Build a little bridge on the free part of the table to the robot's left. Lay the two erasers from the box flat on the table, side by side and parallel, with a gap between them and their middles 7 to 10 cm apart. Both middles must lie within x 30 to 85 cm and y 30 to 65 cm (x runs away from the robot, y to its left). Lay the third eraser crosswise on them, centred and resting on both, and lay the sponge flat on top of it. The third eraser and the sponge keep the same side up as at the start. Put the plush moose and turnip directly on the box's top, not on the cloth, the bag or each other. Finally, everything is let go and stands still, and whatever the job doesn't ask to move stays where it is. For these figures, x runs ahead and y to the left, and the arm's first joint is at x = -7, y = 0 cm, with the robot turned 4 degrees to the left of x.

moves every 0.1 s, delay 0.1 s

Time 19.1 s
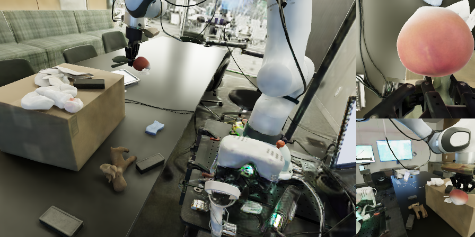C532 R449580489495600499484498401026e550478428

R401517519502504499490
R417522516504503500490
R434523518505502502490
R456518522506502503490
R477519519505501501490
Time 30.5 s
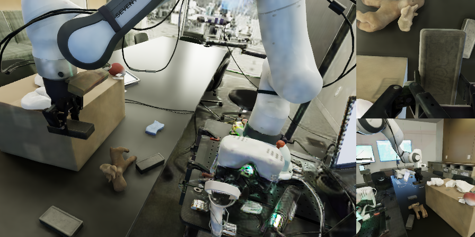C532 R435609368503600500479501402051e533483393

R513586473500514503490
R512586473500512503490
R511585472499510503490
R509583474499507503490
R506581477499505503490
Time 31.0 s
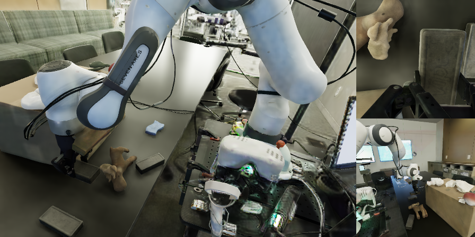C532 R442640359503600501467502406051e523496387

R500567483499503504490
R495555487499502504490
R491538492499501504490
R490525495499501504490
R489512496499500504490
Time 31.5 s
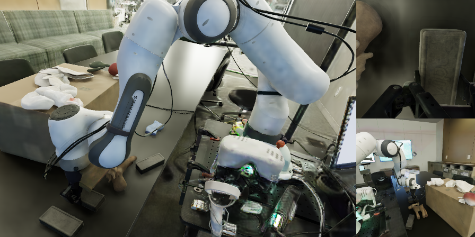C532 R444663355503600501465502406051e516510382

R491503497499500503490
R492498497498500503490
R493496497498501503490
R495496497498501503490
R496496497498501503490
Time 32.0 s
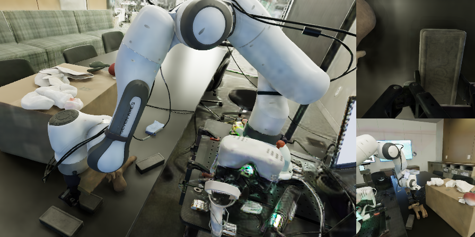C532 R443664355502600501465502406051e516513382

R498501498
R500505499
R502506500
R502505500
R501503500
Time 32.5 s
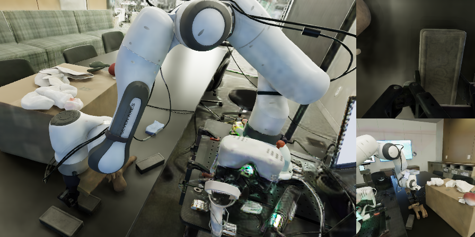C532 R442664354500600500465500406051e515513382

hold
hold
hold
hold
hold
R502501500
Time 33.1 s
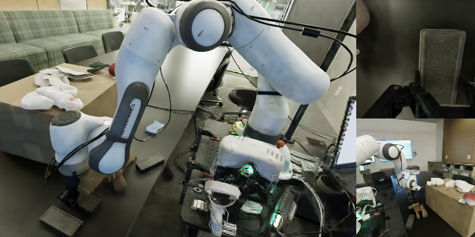C532 R442665354500600500464500407051e515514382

R502501500
R502501500
R502501500
R502500500
R502500500
R502500500
R502500500
R502500500
R502500500500500499521
R502500500500500499521
R502500500500500499521
R501499500500500499514
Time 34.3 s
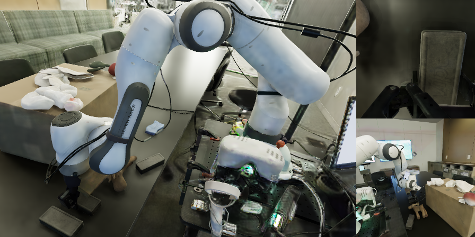C532 R443666354500600500464500407069e515513382

R499481501500500500506
R498464503
R503442518500503500500
R511425533500506499500
R522418550501519498500
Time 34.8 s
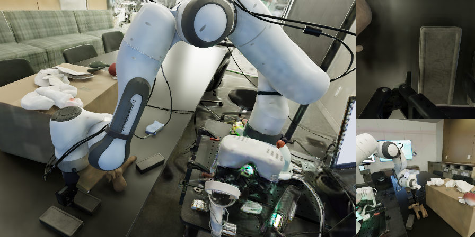C532 R440657357498600499462498408072e518507384

R530418561501532497500
R537425567501542497500
R540433568500548497500
R543447570500551497500
R543459572500552498500
